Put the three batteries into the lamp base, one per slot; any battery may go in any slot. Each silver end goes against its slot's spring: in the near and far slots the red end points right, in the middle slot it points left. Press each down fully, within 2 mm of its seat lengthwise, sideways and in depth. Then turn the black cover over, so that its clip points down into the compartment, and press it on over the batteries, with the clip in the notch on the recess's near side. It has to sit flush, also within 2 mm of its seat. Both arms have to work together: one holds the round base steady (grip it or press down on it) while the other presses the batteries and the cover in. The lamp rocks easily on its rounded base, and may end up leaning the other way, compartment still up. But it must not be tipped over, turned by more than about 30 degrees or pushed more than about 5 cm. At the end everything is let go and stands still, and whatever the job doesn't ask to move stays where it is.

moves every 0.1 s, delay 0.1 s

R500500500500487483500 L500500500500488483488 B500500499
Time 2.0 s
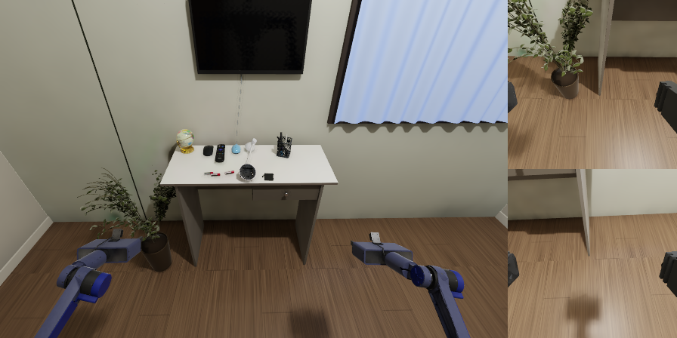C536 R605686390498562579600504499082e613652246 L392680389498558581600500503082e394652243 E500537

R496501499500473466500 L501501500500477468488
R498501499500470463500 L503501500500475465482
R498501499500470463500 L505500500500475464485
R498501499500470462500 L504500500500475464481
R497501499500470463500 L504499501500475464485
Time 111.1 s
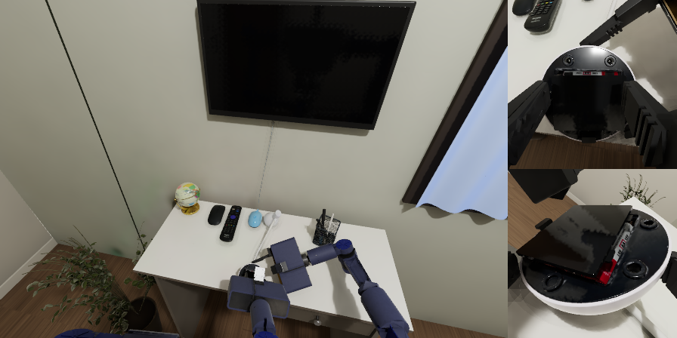C537 R502682355407535487471456585080e581637280 L500673349493560579597522492042e418629285 E500537

L498507500
L499506500
L499505500
L499503500
L499503500
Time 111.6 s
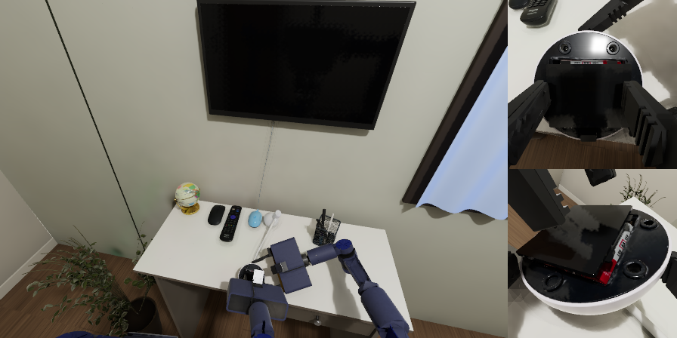C537 R502682355407535487471456585080e581637280 L499676349493561579597522492042e418629285 E500537

L500504501
L499504501
L499504500500501501500
L500504500
L500504501
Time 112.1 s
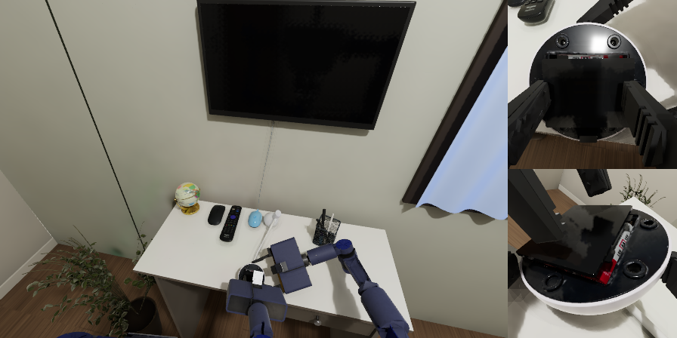C537 R502682355407535487471456585080e581637280 L499678349493561579597522492042e418629284 E500537

L499504501
L499504501
L499503502
L500503503
L500503503
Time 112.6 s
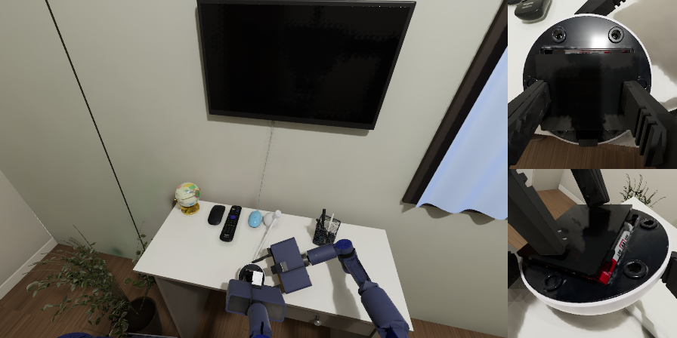C537 R502682355407535487472456585080e581637280 L499680350493560579597522491042e417630284 E500537

L499502501
hold
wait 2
L501499502
L503497505
L502497505
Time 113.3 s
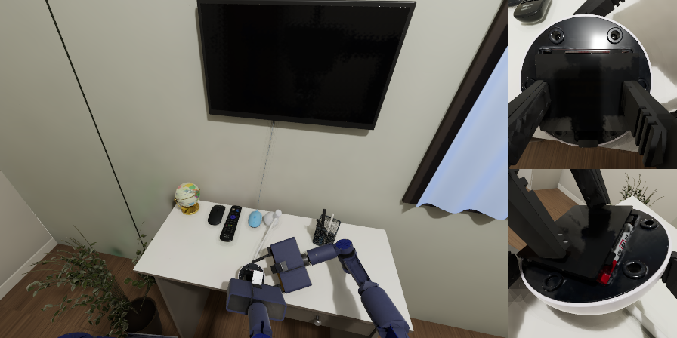C537 R502683355407535487472455585080e581637280 L499680351493560580597523491042e418630284 E500537

L501498503
L500499502
L500500502
L501499503
L501499503
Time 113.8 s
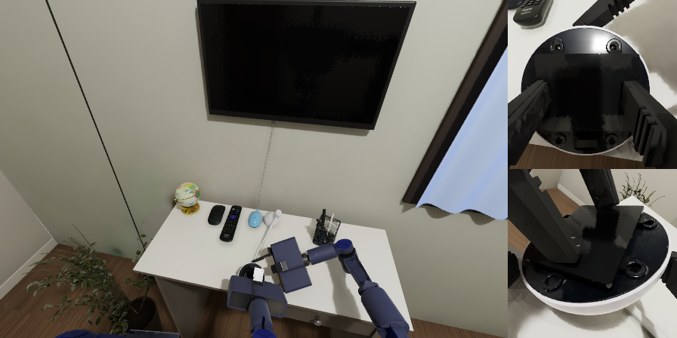C537 R502682355407535488472456585080e581637280 L500679353493561579597523491042e418629285 E500537

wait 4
L499501499
L498502498
L498502498
L497502498
L497502498
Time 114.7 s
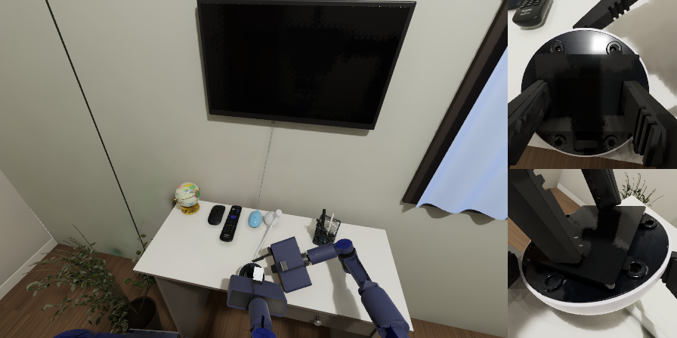C537 R502682355407535488472456585080e581637280 L500679353494560579597522491042e418629285 E500537

L498502498
L499501498
L499501499
hold
hold
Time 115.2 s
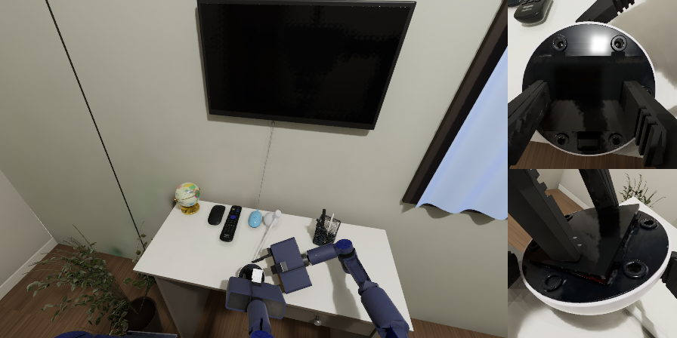C537 R502682355407535487471456585080e581637280 L499680352493561579597522491042e417629285 E500537

L500502501
L500503502
L500502502
L501502501
L502502500
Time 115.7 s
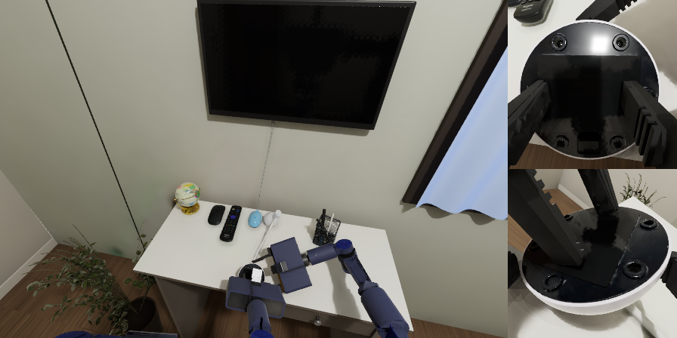C537 R502682355407535487472456585080e581637280 L499680353493560579597523491042e417629285 E500537

L502501500
hold
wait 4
L501496497
L502490494
L502488494
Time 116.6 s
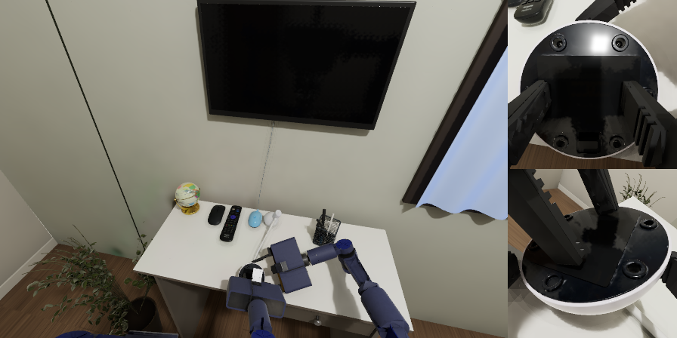C537 R502682355407535487472456585080e581637280 L499679352493560579597523492042e418629285 E500537

L502488494
L501493497
L501493497
L501489496
L501487495
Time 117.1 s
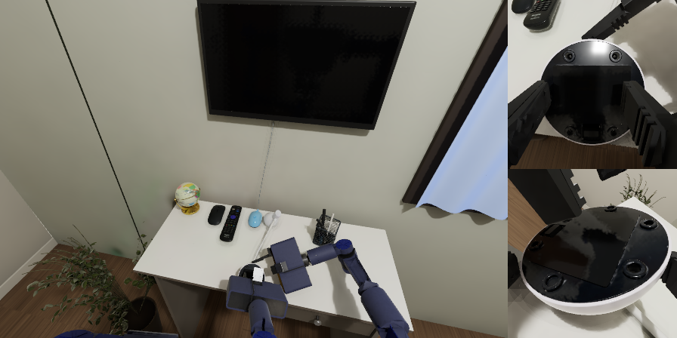C537 R502682355407535487471456585080e581637280 L499674350492560579597523492042e418629285 E500537

L501489496
L501495498
hold
hold
hold
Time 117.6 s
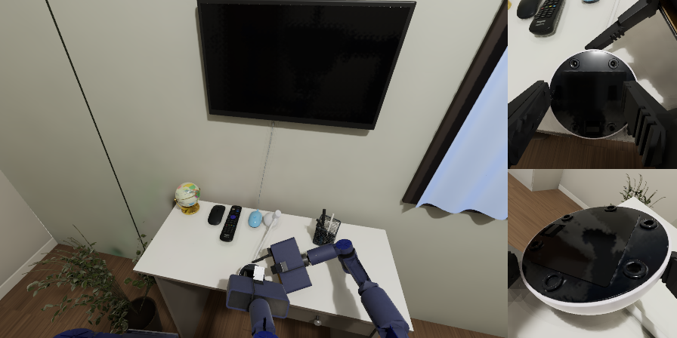C537 R502682355407535487471456585080e581637280 L500671349492560579597523492042e418628286 E500537

R501500500500500500514 L497495501500500500520
L494490502500500500520
L494489503500500500509
L495492502
R505497500 L496492501500500500521
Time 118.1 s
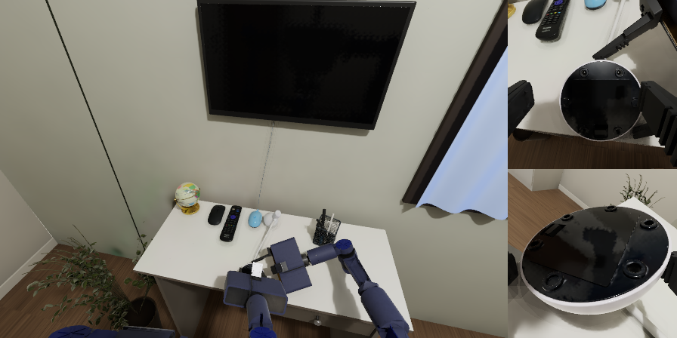C537 R502682355407535487471456585083e581637280 L498667349493560579597523492061e417628287 E500537

R510494501 L496491501500500500521
R512494502 L497490501500500500509
R512494502 L497491501
R507496501 L498494501
R503497500 L499498500
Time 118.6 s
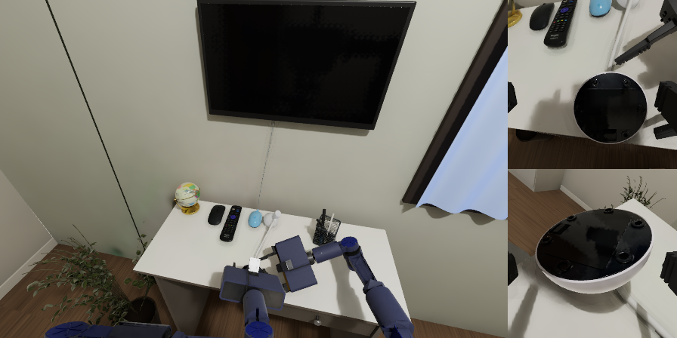C537 R506680355407535486471456585083e583638280 L496662350493560579597523491082e415627288 E500537

R502496500
R502496500
R502496500
R502497500
R501497501
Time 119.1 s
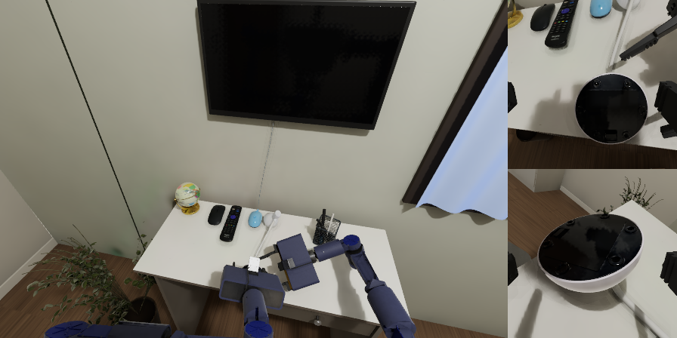C537 R507678355407535486471456585083e584638280 L496661350493560579597523491082e415627288 E500537

R501497501
R502496500
R502496500
R501497500
R501497500
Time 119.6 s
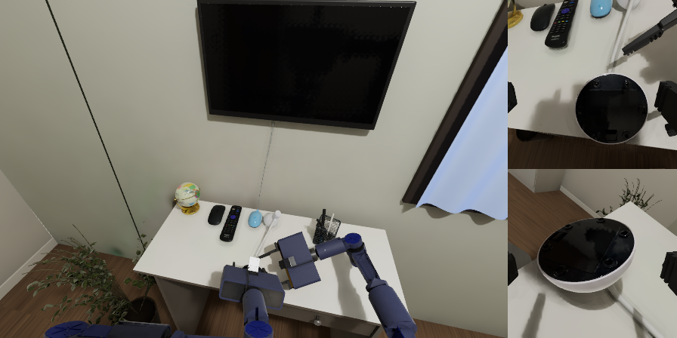C537 R508676355407535486471456585083e584638279 L496661350493560579597523491082e415627288 E500537

R502497500
R502497500
hold
hold
hold
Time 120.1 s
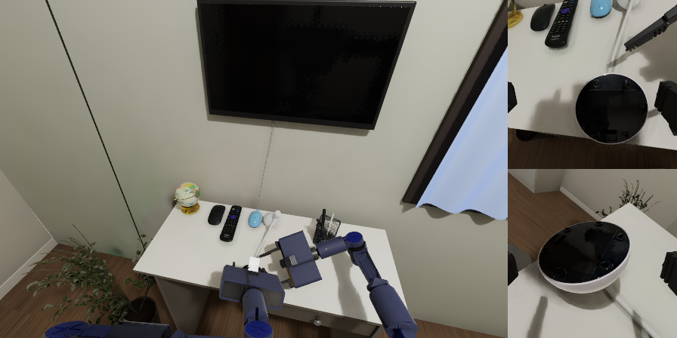C537 R509675355407535486471456585083e584638279 L496661350493560579597523491082e415627288 E500537

hold
hold
hold
hold
hold
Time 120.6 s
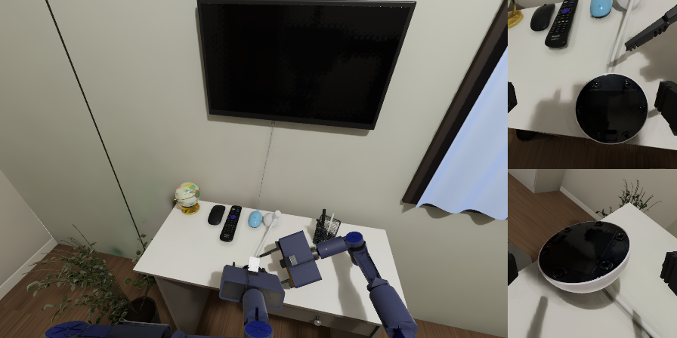C537 R509675355407535486471456585083e584638279 L496661350493560579597523492082e415627288 E500537

hold
hold
hold
hold
hold
